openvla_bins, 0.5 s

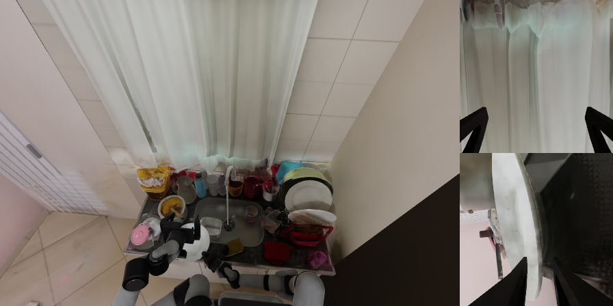R -143 575 1161, -69 -14 71, 31 82 47, 23. L -164 237 765, 9 -44 90, -100 -7 6, 89. Camera 1277, 2 -68 -73

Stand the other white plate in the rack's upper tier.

122 126 134 128 128 128 67 128 128 128 128 128 128 253
